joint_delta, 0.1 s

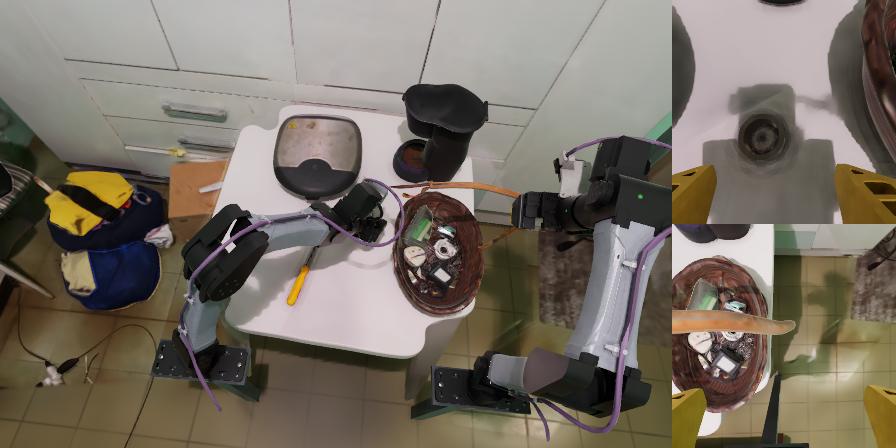R joints -14 78 98 -84 -6 -12, 273 -361 311, 44 0 -90, -1 -100 0, 93. L joints -46 115 74 -8 -11 -11, 379 -33 74, 59 -32 -74, -50 -87 -2, 66. Camera -138 8 965, 48 3 -88, 9 -100 1

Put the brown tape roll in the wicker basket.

L526558529526508499499
